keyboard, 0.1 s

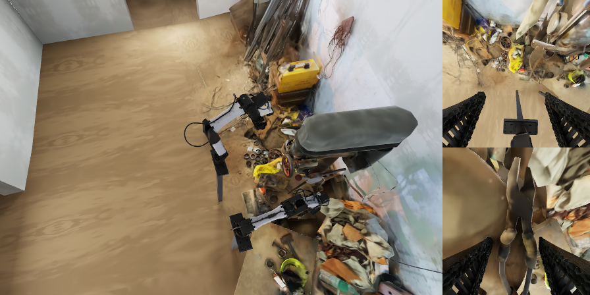R 634 1584 417, 19 97 15, 60 0 -80, 76. L 235 1059 783, 45 88 13, 29 -1 -96, 94. Camera 1599, 0 87 50, 100 0 0

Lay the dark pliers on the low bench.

R> a1 f3 x1
